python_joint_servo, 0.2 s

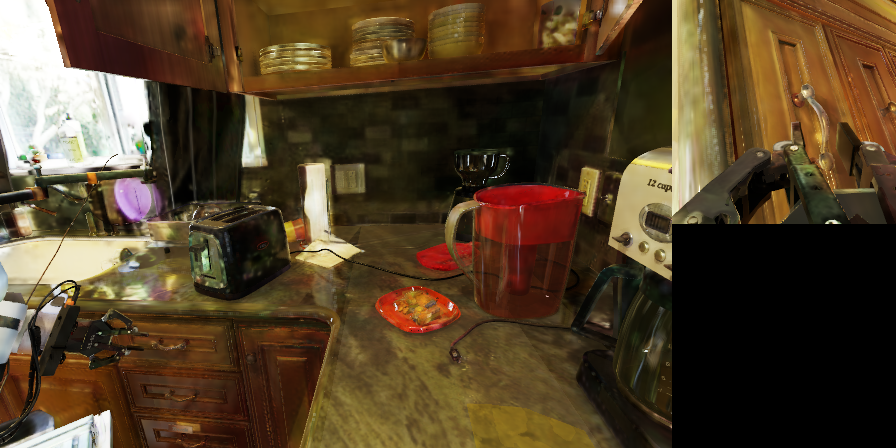R joints -25 -67 126 -132 -14 151 19, 166 462 124, 87 -5 -48, -48 -28 -83, 27. Camera 214 -393 606, 51 81 -29, 83 -55 -6
arm.servo_j([-0.441, -1.171, 2.194, -2.300, -0.240, 2.632, 0.327])
arm.gripper.move(0.027)

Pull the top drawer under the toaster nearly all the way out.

arm.servo_j([-0.463, -1.223, 2.228, -2.219, -0.226, 2.579, 0.351])
